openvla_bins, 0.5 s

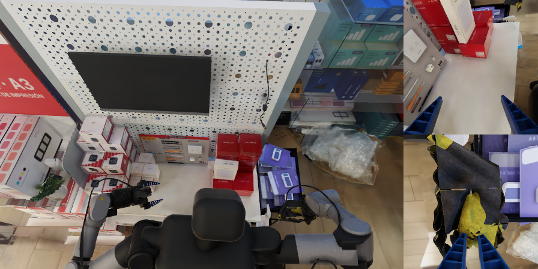R 551 411 1195, 9 48 87, 7 -88 48, 14. L -216 290 1103, 80 -2 59, 25 91 -32, 76. Camera 1336, 0 -53 -85

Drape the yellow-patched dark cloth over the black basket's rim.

136 142 147 128 128 128 0 128 128 128 128 128 128 194
